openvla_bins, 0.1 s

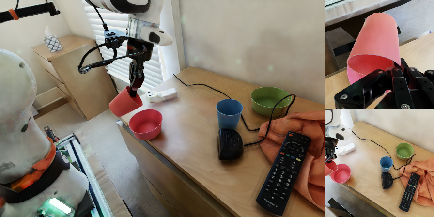R -98 -53 587, -22 86 45, -28 -50 82, 5. Camera 441, -18 -77 -61

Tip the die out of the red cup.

124 133 129 127 122 133 0
